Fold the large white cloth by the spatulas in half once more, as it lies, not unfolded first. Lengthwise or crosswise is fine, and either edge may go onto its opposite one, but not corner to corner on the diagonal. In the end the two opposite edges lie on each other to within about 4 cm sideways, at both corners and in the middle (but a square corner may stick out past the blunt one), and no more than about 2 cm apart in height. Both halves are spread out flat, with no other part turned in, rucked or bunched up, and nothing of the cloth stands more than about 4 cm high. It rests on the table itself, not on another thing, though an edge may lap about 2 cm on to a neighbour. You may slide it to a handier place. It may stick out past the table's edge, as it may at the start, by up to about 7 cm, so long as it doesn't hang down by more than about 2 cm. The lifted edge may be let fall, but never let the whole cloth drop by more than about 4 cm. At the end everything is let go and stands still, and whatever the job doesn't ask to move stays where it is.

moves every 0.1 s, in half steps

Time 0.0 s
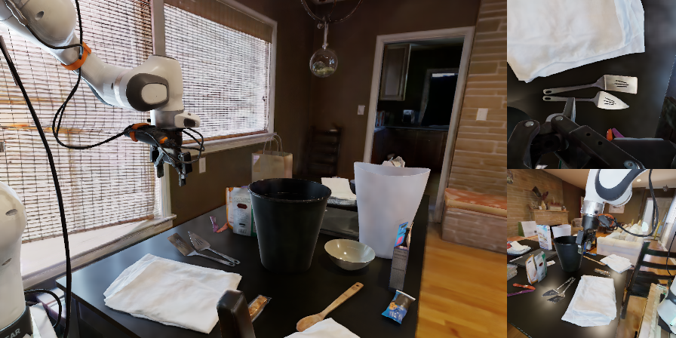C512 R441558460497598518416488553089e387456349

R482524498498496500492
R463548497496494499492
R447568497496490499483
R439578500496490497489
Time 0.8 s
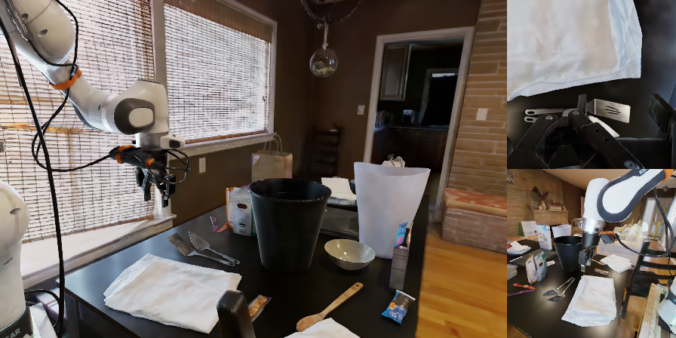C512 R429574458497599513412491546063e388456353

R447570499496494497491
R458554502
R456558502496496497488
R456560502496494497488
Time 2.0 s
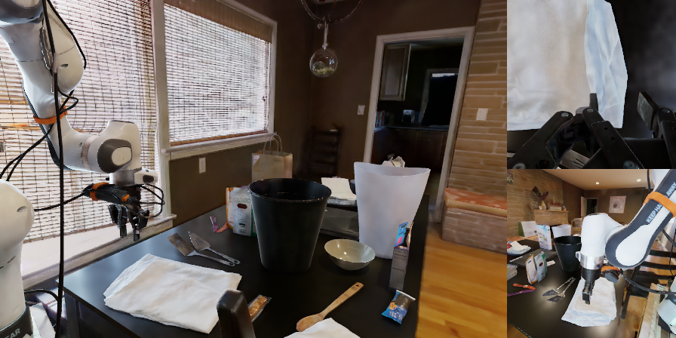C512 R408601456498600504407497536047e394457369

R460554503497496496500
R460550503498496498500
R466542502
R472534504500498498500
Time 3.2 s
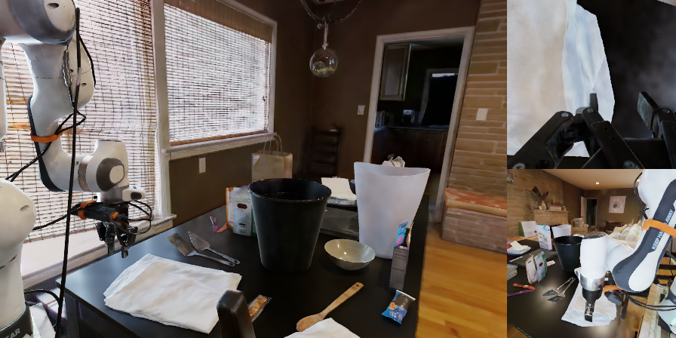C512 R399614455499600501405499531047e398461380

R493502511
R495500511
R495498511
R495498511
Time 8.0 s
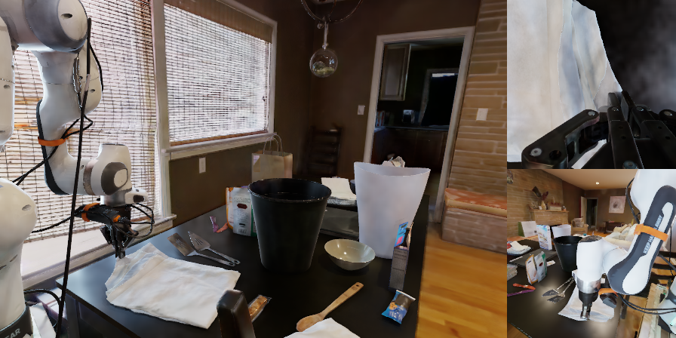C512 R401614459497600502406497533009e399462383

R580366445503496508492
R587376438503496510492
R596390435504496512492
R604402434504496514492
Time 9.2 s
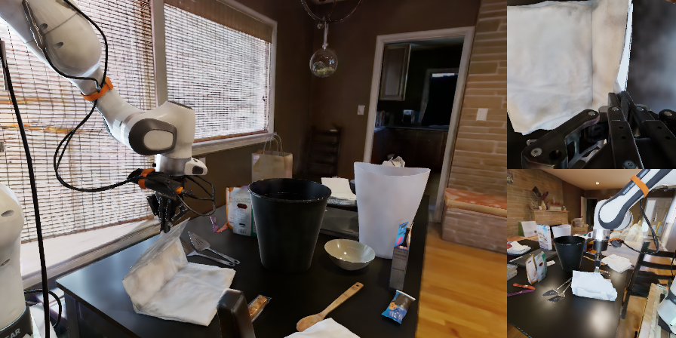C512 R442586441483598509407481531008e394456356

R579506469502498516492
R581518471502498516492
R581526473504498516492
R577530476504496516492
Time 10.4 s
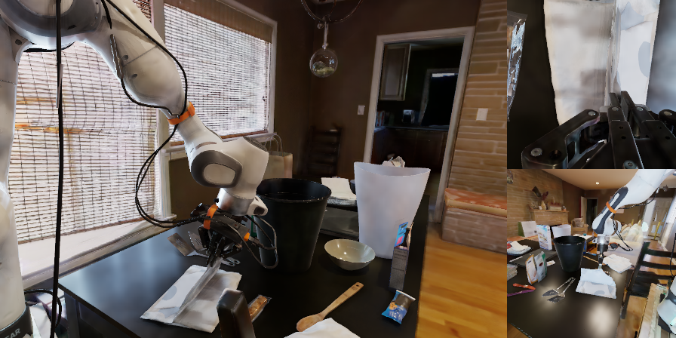C512 R476605428468594512411466530008e420464375

R542566495506498515492
R536564495506498515492
R528560498506498513492
R520554499508498513493
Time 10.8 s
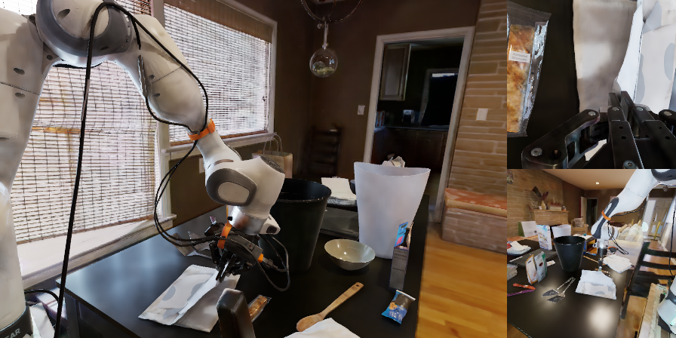C512 R481615426464592512412462530008e429469380

R512542502508498511493
R507534505507500509493
R505526505507500507493
R503522508507500507493
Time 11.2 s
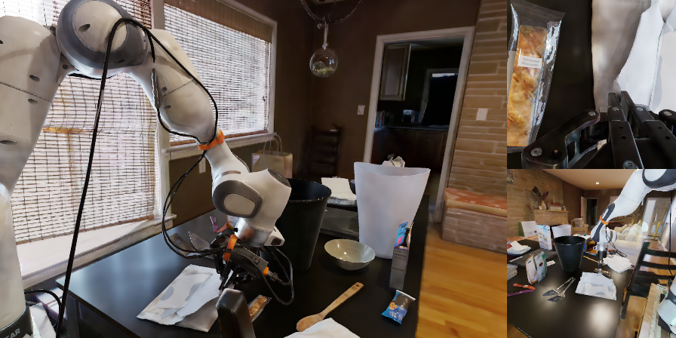C512 R483621425462592512413460530008e433473383

R501520508507500505493
R501518508507500505493
R501516508506500503493
R501518508506500503493
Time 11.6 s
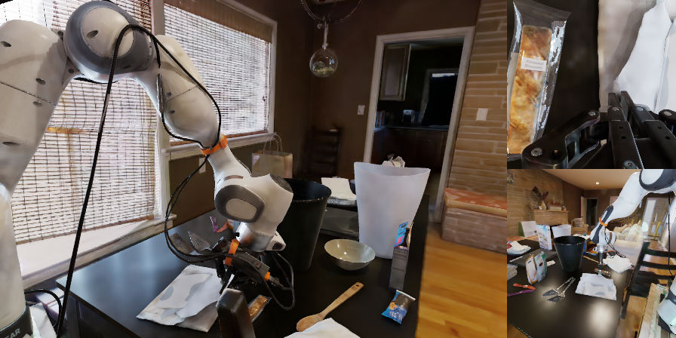C512 R484623425461591512414459530008e435475385

R501518508506500503493
R501514508506500503493
R501508508508500503493
R499504510508500503493
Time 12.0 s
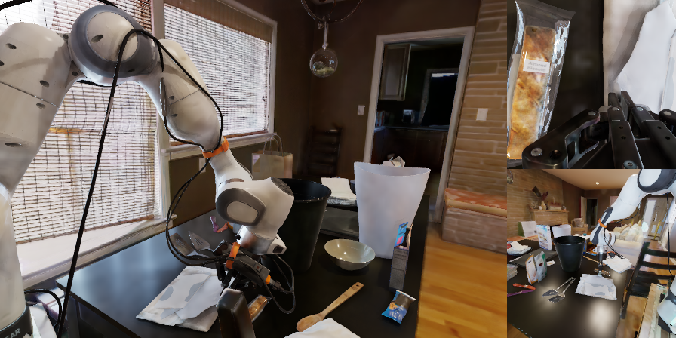C512 R484625425460591512414459529008e436476386

R499502510508500501493
R499500510506500501493
R497500510506500501493
R499500508506500501493
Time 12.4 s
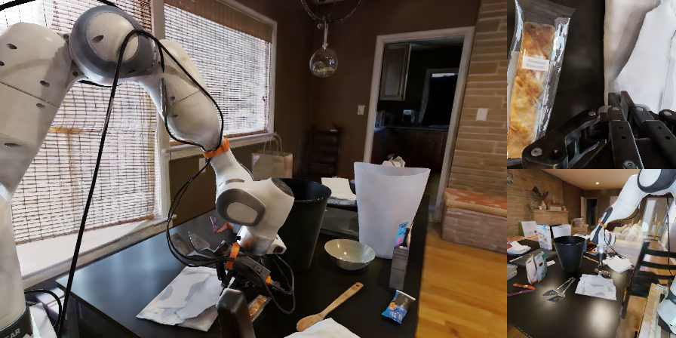C512 R484625426460591513414458528008e437476385

R499500504
hold
hold
R500500500500500500518
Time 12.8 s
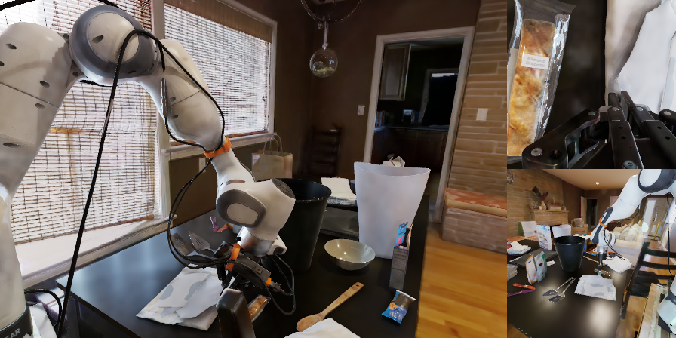C512 R484625426460590515414457528008e437476384

R500500500500500500518
R502498500500500500526
R506496497500500500517
R510480497500500500517
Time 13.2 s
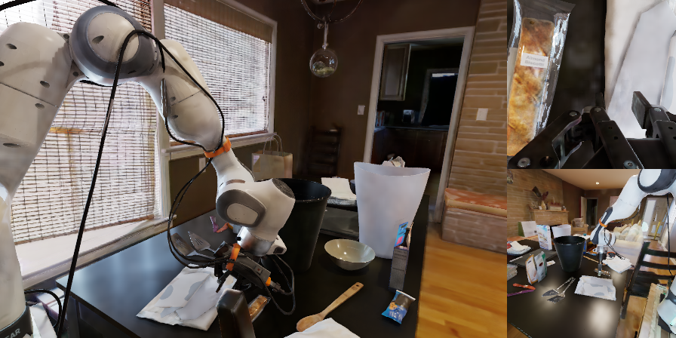C512 R484625426460590515414457528036e437476384

R513464494500500500510
R523424489498500500508
R526386484
R527356478
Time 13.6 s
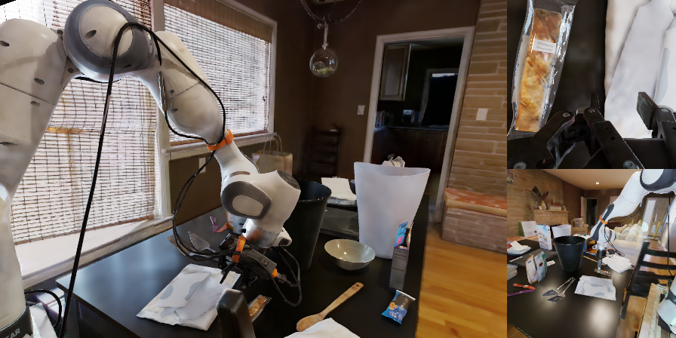C512 R488617427461590516413458526045e435474382

R525344475
R513364474494502503500
R503388475492502503500
R495432476492502503500
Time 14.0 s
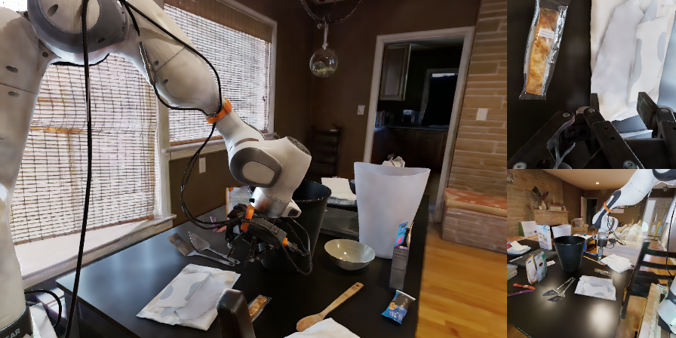C512 R492598427461590518413457526045e429468376

R491464477490502503500
R489484477490502503500
R489492477490502503500
R489492477490502503500
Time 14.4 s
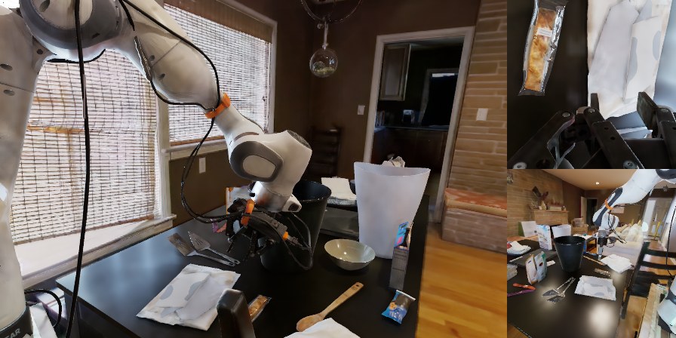C512 R492596426461590518413457526045e428467375

R489492477490502503500
R492492483492502503500
R494492489
R496492497
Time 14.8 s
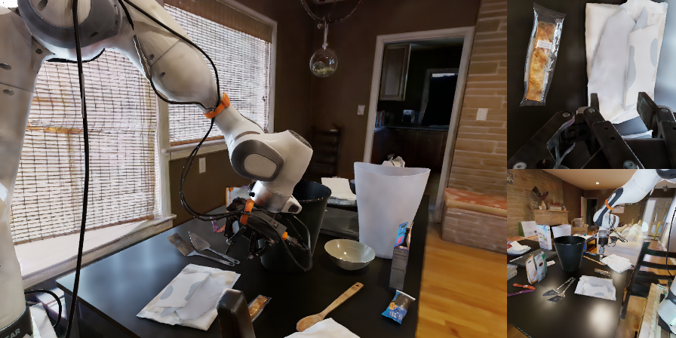C512 R491596424460590515414457528045e428467375

R496494501
R496498503
hold
hold
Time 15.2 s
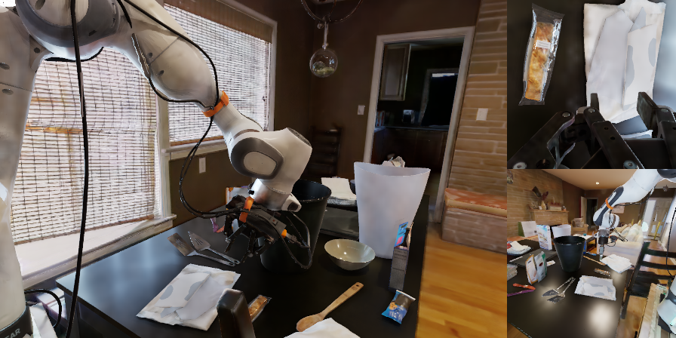C512 R491595424460590515414457528045e427466374

hold
hold
hold
hold
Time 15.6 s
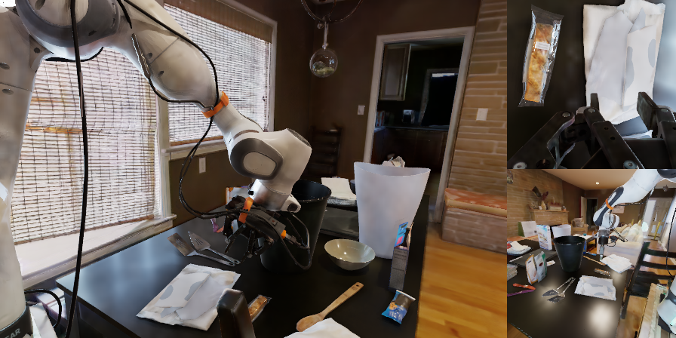C512 R491595424460590515414457528045e427466375

hold
hold
hold
hold
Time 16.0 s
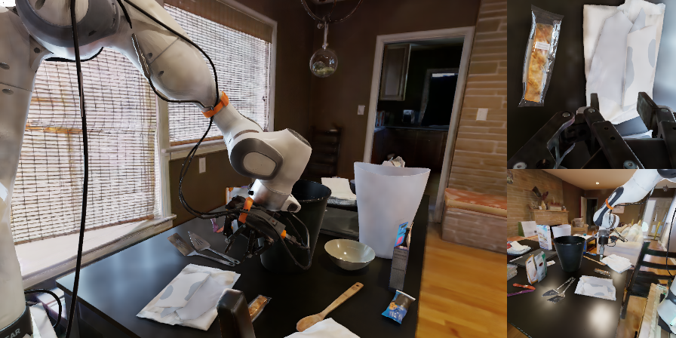C512 R491595424460590515414457528045e427466375

hold
hold
hold
hold
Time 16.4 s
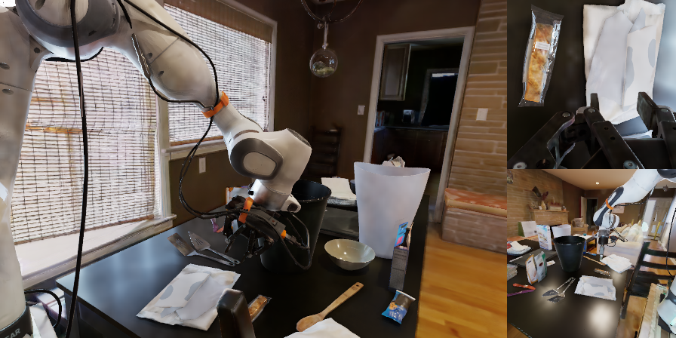C512 R491595424460590515414457528045e427466375

hold
hold
hold
hold
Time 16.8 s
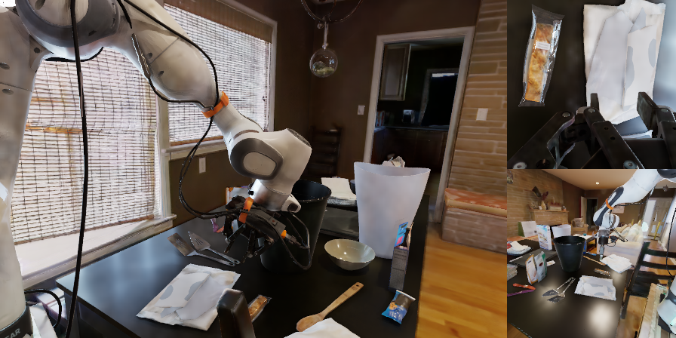C512 R491595424460590515414457528045e427466375

done
